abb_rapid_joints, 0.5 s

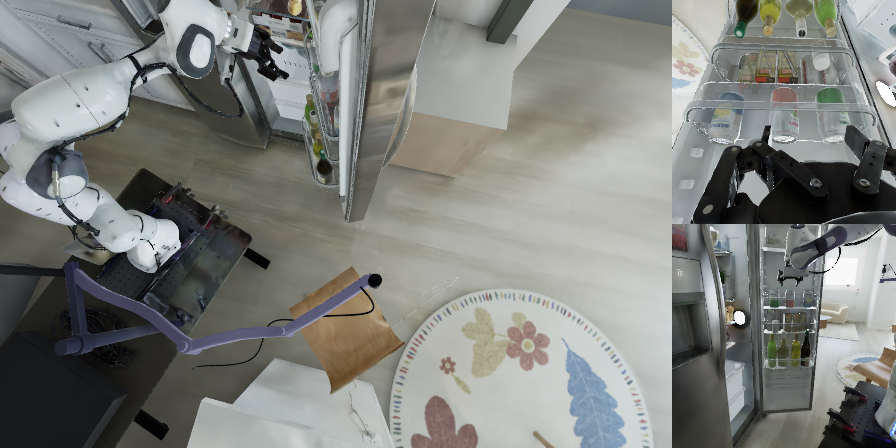R joints -14 2 -2 -104 -33 139 47, 253 667 1228, 49 44 -75, -69 72 -2, 88. Camera 727 164 2054, -11 19 -98, 86 51 0
MoveAbsJ [-14.0,2.4,-1.6,-103.7,-33.0,138.5,47.1], vmax, fine, tool0;
g_MoveTo 87.6;

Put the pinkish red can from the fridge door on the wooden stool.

MoveAbsJ [-17.2,7.5,-1.0,-97.4,-37.3,139.7,52.0], vmax, fine, tool0;
